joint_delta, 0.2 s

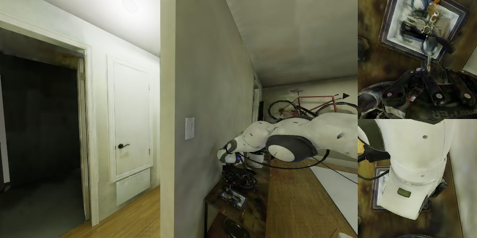R joints -10 68 -31 -76 41 133 18, 596 -390 69, -1 0 -100, 95 32 -1, 29. Camera 364 477 643, 69 -72 -6, -73 -69 1

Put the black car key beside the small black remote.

R484534509537509505500500
